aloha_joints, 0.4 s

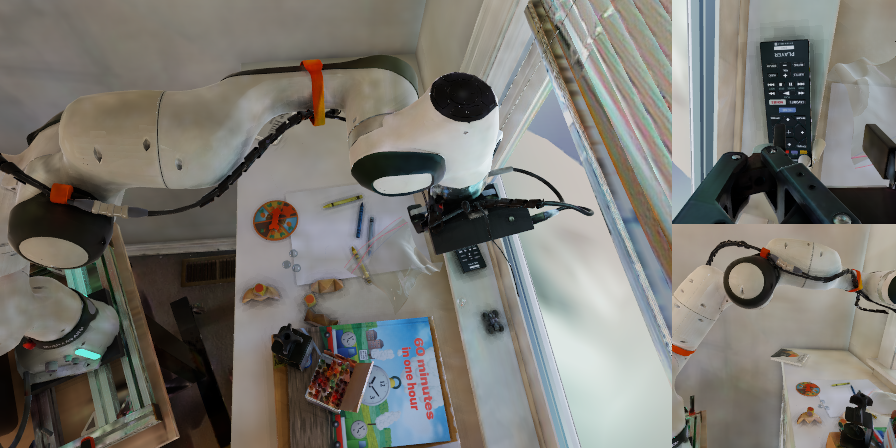R joints -10 34 -13 -64 9 110 -98, 740 -236 155, 19 -6 -98, -95 24 -20, 61. Camera 405 -465 850, 20 41 -89, 90 -43 1
[-0.167, 0.595, -0.222, -1.120, 0.159, 1.912, -1.711, 0.69]

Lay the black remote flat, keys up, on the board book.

[-0.207, 0.686, -0.193, -0.971, 0.186, 1.858, -1.781, 0.70]
